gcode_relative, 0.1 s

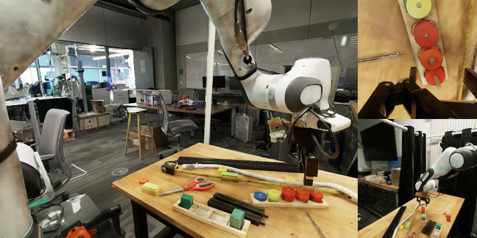R 695 -134 85, 8 -1 -100, 88 48 7, 62. Camera 58 -301 387, 64 74 -20, 76 -65 -2

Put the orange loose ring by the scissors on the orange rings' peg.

G91 G1 X-7.4 Y11.8 Z1.3 A-0.1 B0.1 C2.2 S61.7
